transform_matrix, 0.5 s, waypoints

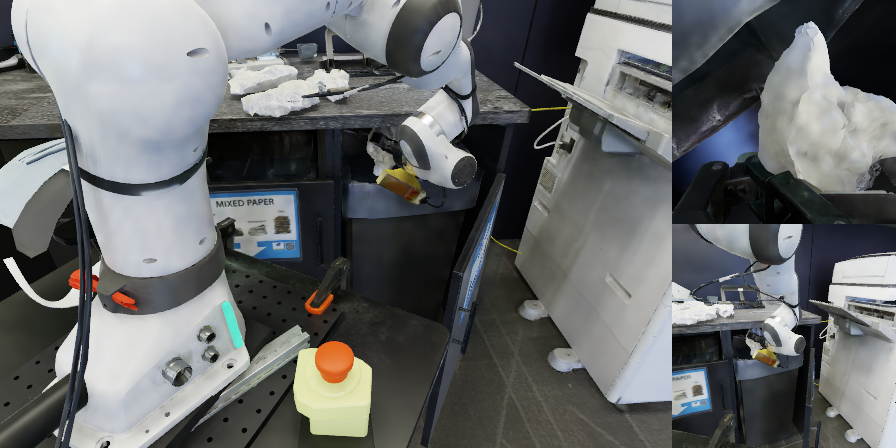R 785 90 -134, 59 78 -22, -57 59 57, 75. Camera -225 -334 339, 72 41 -56, 49 -87 0
matrix: -0.574 -0.568 0.590 0.785 0.210 0.594 0.776 0.090 -0.791 0.570 -0.222 -0.134; gripper: 0.075

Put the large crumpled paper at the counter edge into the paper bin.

matrix: -0.567 -0.578 0.587 0.788 0.219 0.582 0.783 0.092 -0.794 0.573 -0.204 -0.136; gripper: 0.088
